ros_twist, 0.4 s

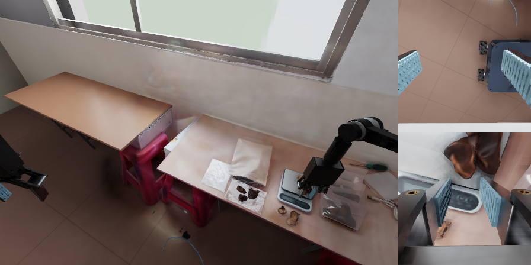R 524 -447 47, -1 0 -100, -21 -98 0, 33. L 364 445 315, -3 1 -100, 1 -100 -1, 84. Base. Camera 107 4 764, 75 -1 -66, -1 -100 0

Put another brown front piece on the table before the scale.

right_twist: {linear: {x: 0.006, y: -0.003, z: -0.002}, angular: {x: -0.01, y: 0.00, z: 0.00}}
right_gripper: {position: 0.035}
left_twist: {linear: {x: 0.000, y: 0.000, z: 0.000}, angular: {x: 0.00, y: 0.00, z: 0.00}}
left_gripper: {position: 0.084}
cmd_vel: {linear: {x: 0.000, y: 0.000}, angular: {z: 0.000}}
